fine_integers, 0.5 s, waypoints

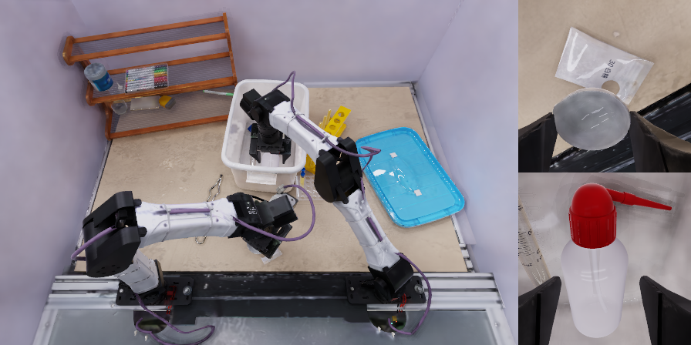R 394 -16 53, 17 -10 -98, -10 -99 8, 71. L 119 24 67, 26 -16 -95, -61 -80 -3, 64. Camera -143 6 898, 50 2 -87, 0 -100 -2
39408,-1584,5341,30378,-1461,2733,7108,11893,2429,6707,28773,-9790,4641,6369

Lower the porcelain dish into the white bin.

36623,-1356,20258,31856,-7420,6624,7232,20422,12849,19828,31895,-2812,7961,2320
